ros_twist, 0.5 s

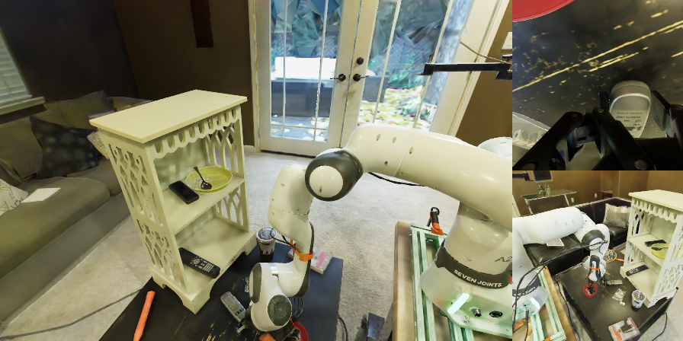R 543 141 21, 47 -20 -86, 38 92 -1, 40. Camera 250 559 968, 40 -76 -52, -90 -44 -4

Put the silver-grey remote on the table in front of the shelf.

twist: {linear: {x: 0.000, y: 0.000, z: 0.000}, angular: {x: 0.00, y: 0.00, z: 0.00}}
gripper: {position: 0.001}
